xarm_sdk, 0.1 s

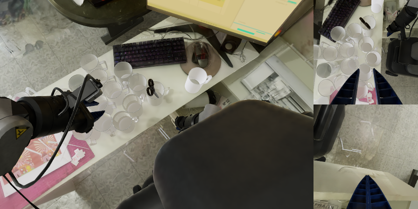R 195 -132 -107, 17 26 -95, 87 41 27, 0. L 340 124 313, 8 -47 -88, -99 -17 0, 28. Camera 132 32 889, 22 -12 -97, -49 -87 0
right.set_servo_cartesian([195.4, -132.5, -106.9, 164.4, -9.0, 117.4])
right.set_gripper_position(0)
left.set_servo_cartesian([340.2, 124.4, 313.2, -180.0, -28.4, -80.2])
left.set_gripper_position(236)

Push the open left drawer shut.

right.set_servo_cartesian([195.7, -149.0, -121.2, 164.4, -8.9, 117.4])
left.set_servo_cartesian([340.1, 124.4, 313.1, -180.0, -28.3, -80.1])
left.set_gripper_position(233)
